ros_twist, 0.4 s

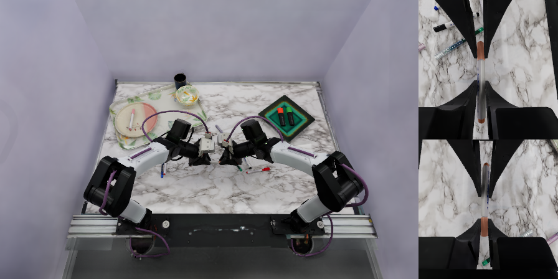R 237 -7 99, -3 85 -52, 100 2 -2, 11. L 238 46 100, -3 -86 -51, -100 1 3, 13. Camera -160 54 966, 50 -1 -87, 0 -100 1

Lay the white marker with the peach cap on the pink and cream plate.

right_twist: {linear: {x: -0.001, y: -0.002, z: -0.002}, angular: {x: -0.03, y: 0.01, z: -0.01}}
right_gripper: {position: 0.000}
left_twist: {linear: {x: -0.001, y: 0.000, z: -0.002}, angular: {x: 0.00, y: 0.00, z: 0.00}}
left_gripper: {position: 0.000}
